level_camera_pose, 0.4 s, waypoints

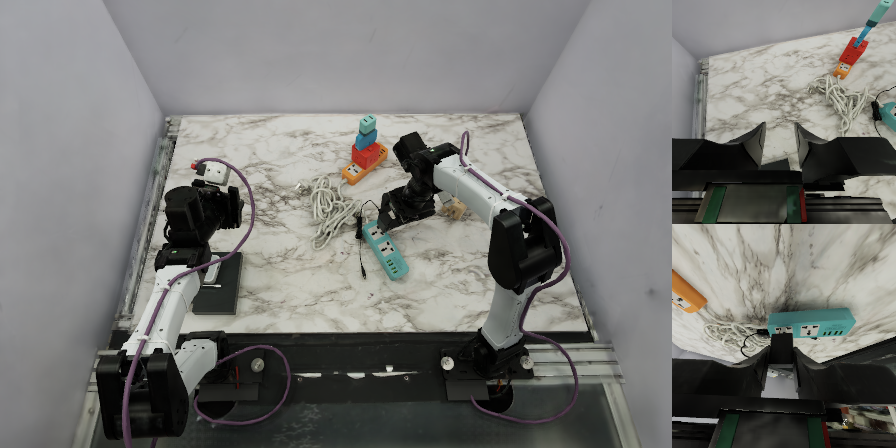R 133 855 497, -15 99 7, 38 12 -92, 37. L -241 777 504, 21 34 92, 97 0 -22, 45. Camera 960, 0 87 49, 100 0 0
R533714374485599507538512408037 L440694376521534592597500478045

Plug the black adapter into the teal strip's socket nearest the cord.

R533714374485599507539512409000 L440694376521535591597500477045
